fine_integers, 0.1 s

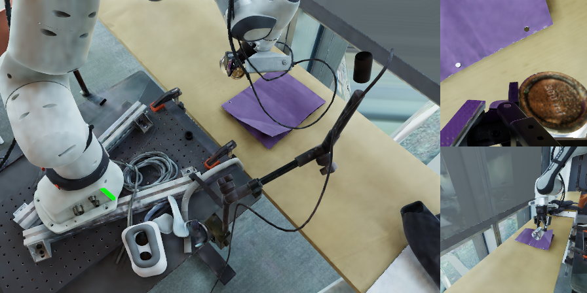R 535 72 160, -15 30 -94, -91 32 25, 58. Camera 15 -503 990, 32 41 -86, 79 -62 0
53515,7189,15963,-17279,25186,5198,5844

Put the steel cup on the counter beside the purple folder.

56104,9828,13138,-17544,23130,5427,1865
